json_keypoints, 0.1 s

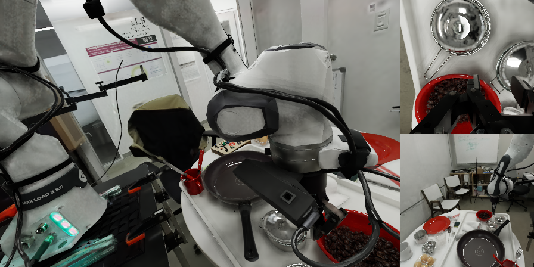R 456 -296 125, 0 0 -100, 3 100 0, 44. Camera 236 -466 472, 31 89 -35, 87 -41 -27
{"arm": {"points": [455.7, -296.2, 245.2, 454.7, -327.7, 125.0, 456.7, -263.6, 125.3]}}

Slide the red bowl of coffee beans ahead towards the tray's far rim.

{"arm": {"points": [453.1, -309.0, 234.4, 452.1, -341.0, 114.3, 454.2, -276.6, 114.4]}}
